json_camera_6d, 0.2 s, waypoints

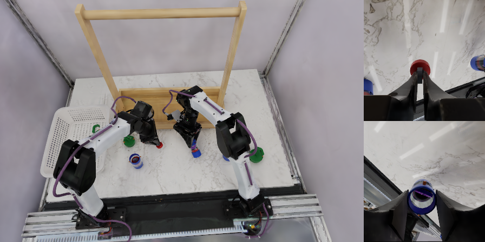R 42 97 966, -20 78 59, 54 -42 73, 40. L -115 96 971, 36 29 89, 92 -29 -27, 7. Camera 965, -1 -50 -87
{"right": {"position": [0.042, 0.097, 0.966], "rotation": [-0.820, -0.467, 0.332, 0.535, -0.418, 0.734], "gripper": 0.040}, "left": {"position": [-0.115, 0.096, 0.971], "rotation": [-0.176, -0.915, 0.364, 0.918, -0.285, -0.275], "gripper": 0.007}}

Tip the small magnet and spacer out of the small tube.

{"right": {"position": [0.040, 0.095, 0.968], "rotation": [-0.828, -0.473, 0.302, 0.518, -0.436, 0.736], "gripper": 0.000}, "left": {"position": [-0.116, 0.096, 0.971], "rotation": [-0.161, -0.915, 0.369, 0.917, -0.277, -0.287], "gripper": 0.000}}
